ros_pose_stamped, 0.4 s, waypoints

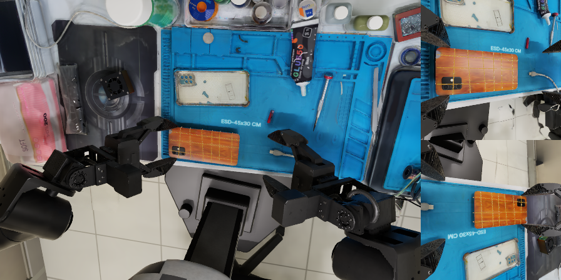R 267 -90 49, -6 64 -76, 100 10 0, 89. L 248 115 34, 5 -57 -82, -100 -9 0, 74. Camera 527 -64 733, -34 13 -93, 15 -97 -19
right_pose: {position: {x: 0.2675, y: -0.0901, z: 0.0491}, orientation: {x: -0.632, y: -0.695, z: -0.231, w: 0.255}}
right_gripper: {position: 0.0886}
left_pose: {position: {x: 0.2479, y: 0.1147, z: 0.0341}, orientation: {x: 0.705, y: -0.642, z: 0.224, w: 0.204}}
left_gripper: {position: 0.0736}

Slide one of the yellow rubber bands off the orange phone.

right_pose: {position: {x: 0.2582, y: 0.0093, z: 0.0385}, orientation: {x: -0.622, y: -0.691, z: -0.248, w: 0.274}}
right_gripper: {position: 0.0881}
left_pose: {position: {x: 0.2476, y: 0.1146, z: 0.0339}, orientation: {x: 0.705, y: -0.642, z: 0.223, w: 0.204}}
left_gripper: {position: 0.0327}
